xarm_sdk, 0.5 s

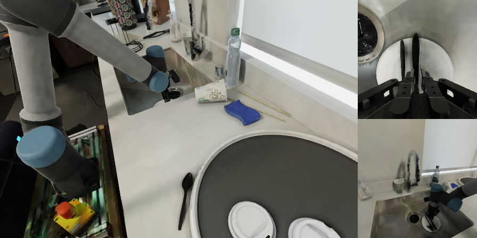R 457 272 45, 0 0 -100, -6 -100 0, 9. Camera 302 -478 627, 19 70 -69, 91 -38 -14
arm.set_servo_cartesian([457.1, 271.5, 44.7, -179.9, 0.1, -3.3])
arm.set_gripper_position(95)

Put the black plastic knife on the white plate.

arm.set_servo_cartesian([454.0, 274.3, 39.2, -180.2, 0.4, -3.2])
arm.set_gripper_position(0)
